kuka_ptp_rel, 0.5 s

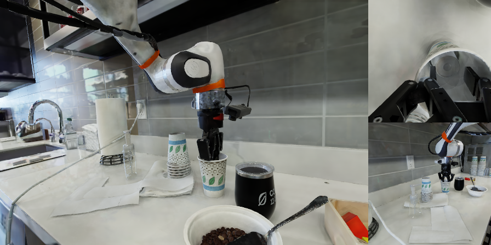R joints 52 18 -53 -125 20 134 -118, 553 1 87, 0 1 -100, -97 -24 -1, 39. Camera 130 -317 268, 70 71 -9, 71 -71 -6

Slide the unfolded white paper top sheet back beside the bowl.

PTP_REL {A1 3.15, A2 -8.13, A3 -3.18, A4 2.92, A5 -9.52, A6 -7.07, A7 6.57}
GRIP(39.9)
